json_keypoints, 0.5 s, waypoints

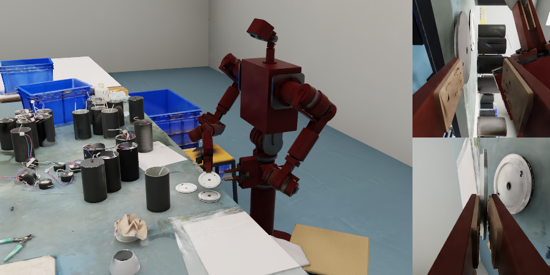R 375 189 85, 29 88 -37, -12 -35 -93, 5. L 268 144 28, 100 -6 -1, 1 1 100, 29. Camera 948 1740 843, -32 -88 -34, -94 34 0
{"right": {"points": [339.8, 83.2, 128.8, 376.4, 193.5, 96.3, 373.5, 184.8, 73.1]}, "left": {"points": [148.7, 151.0, 28.9, 268.7, 144.6, 52.3, 268.3, 144.2, 3.6]}}

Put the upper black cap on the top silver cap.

{"right": {"points": [345.3, 89.4, 128.4, 380.1, 198.2, 90.3, 377.9, 190.6, 71.9]}, "left": {"points": [149.7, 150.6, 21.7, 269.6, 144.7, 45.6, 269.5, 144.3, -2.5]}}
